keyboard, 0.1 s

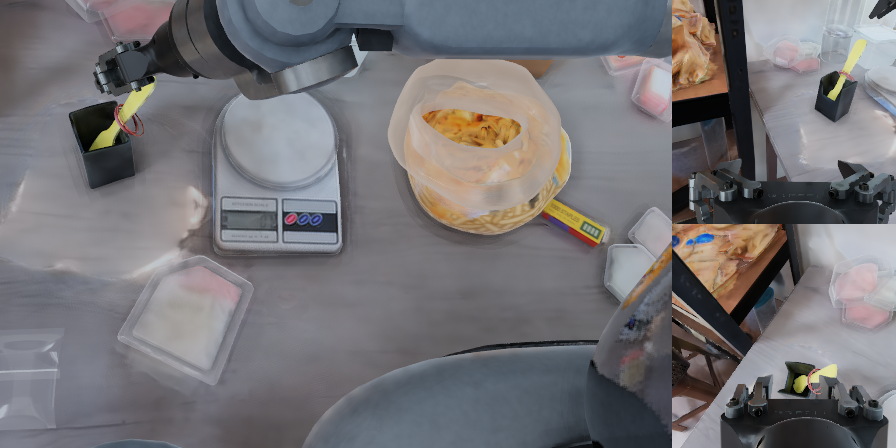R -74 641 439, -43 85 31, 79 18 59, 50. L -275 745 271, 25 58 78, 96 -2 -30, 103. Camera 853, 18 89 42, 98 -20 0

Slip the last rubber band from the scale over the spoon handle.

esc
